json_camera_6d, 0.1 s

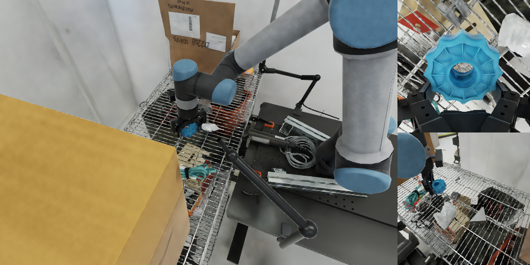R -37 -3 866, 2 65 76, 92 -30 24, 70. Camera 770, -1 -64 -77
{"arm": {"position": [-0.037, -0.003, 0.866], "rotation": [-0.382, -0.701, 0.602, 0.924, -0.302, 0.235], "gripper": 0.070}}

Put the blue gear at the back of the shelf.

{"arm": {"position": [-0.117, -0.031, 0.913], "rotation": [-0.668, -0.561, 0.488, 0.744, -0.519, 0.421], "gripper": 0.030}}
